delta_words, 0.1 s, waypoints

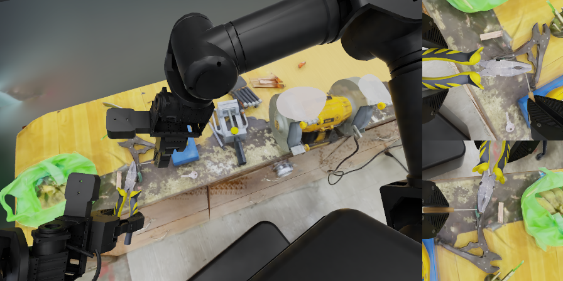R -134 580 227, -33 94 -6, -19 0 98, 8. L -214 614 91, 4 94 33, 99 0 -12, 59. Camera 701, 0 90 44, 100 0 0

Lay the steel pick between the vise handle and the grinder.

R right 66 down 1 away 13 tipaway 5 cw 6 tipright 11 close 8 L left 6 up 4 tipnear 1 cw 10 tipleft 3 close 21
